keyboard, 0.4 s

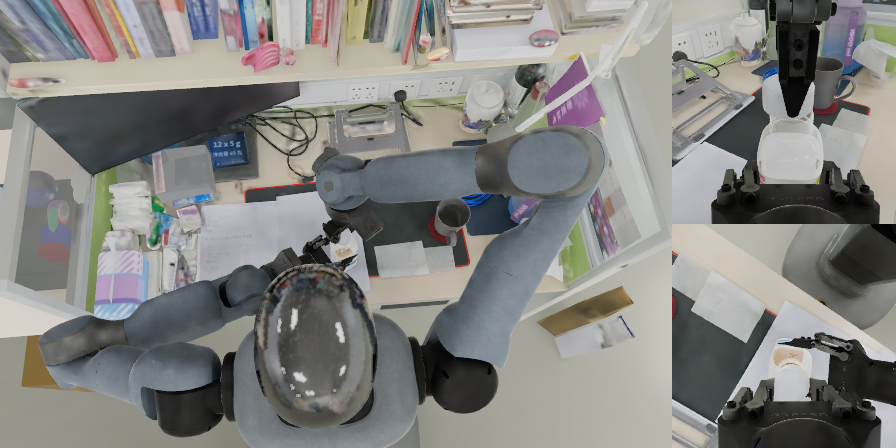R 9 1099 373, 0 100 1, -79 0 -61, 38. L 19 1198 378, 70 53 48, 57 0 -82, 57. Camera 1299, -1 94 34, 100 1 0

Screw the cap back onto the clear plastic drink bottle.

R> f14 e9 x38 L> x40
